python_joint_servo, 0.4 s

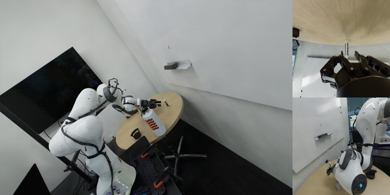R joints 64 74 3 -63 -68 105 134, 482 536 76, 76 -45 -47, 50 86 -1, 51. Camera 251 -608 654, 13 92 -36, 78 -32 -54
arm.servo_j([1.117, 1.295, 0.046, -1.092, -1.190, 1.834, 2.339])
arm.gripper.move(0.051)

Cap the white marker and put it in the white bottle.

arm.servo_j([1.031, 0.980, 0.125, -1.517, -1.114, 1.959, 2.464])
